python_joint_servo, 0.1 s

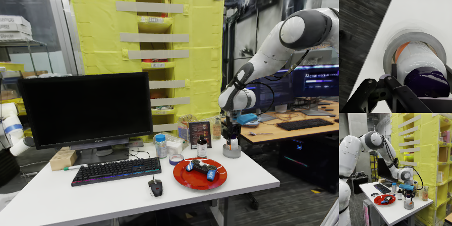R joints -15 25 -3 -118 4 141 -21, 555 -185 80, -3 0 -100, -1 100 0, 64. Camera 17 614 521, 80 -54 -26, -58 -82 -6
arm.servo_j([-0.259, 0.438, -0.059, -2.062, 0.069, 2.467, -0.373])
arm.gripper.move(0.064)

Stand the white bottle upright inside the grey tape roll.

arm.servo_j([-0.264, 0.453, -0.053, -2.082, 0.084, 2.532, -0.377])
arm.gripper.move(0.024)
